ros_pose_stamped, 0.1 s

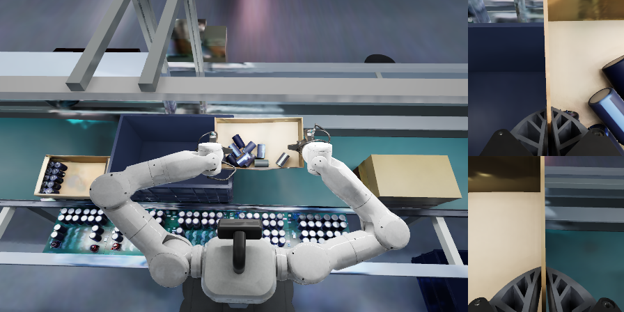R 496 -264 471, 75 1 -67, 2 -100 1, 3. L 476 107 466, 68 2 -73, 2 -100 -1, 3. Camera -155 -3 1369, 55 3 -84, 3 -100 -2
right_pose: {position: {x: 0.4963, y: -0.2640, z: 0.4707}, orientation: {x: 0.912, y: 0.011, z: 0.409, w: 0.001}}
right_gripper: {position: 0.0032}
left_pose: {position: {x: 0.4762, y: 0.1070, z: 0.4659}, orientation: {x: -0.930, y: -0.006, z: -0.368, w: 0.010}}
left_gripper: {position: 0.0030}

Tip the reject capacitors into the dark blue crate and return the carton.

right_pose: {position: {x: 0.5032, y: -0.2482, z: 0.4748}, orientation: {x: 0.911, y: 0.022, z: 0.413, w: -0.007}}
right_gripper: {position: 0.0000}
left_pose: {position: {x: 0.4747, y: 0.1188, z: 0.4709}, orientation: {x: -0.928, y: -0.013, z: -0.373, w: 0.011}}
left_gripper: {position: 0.0003}
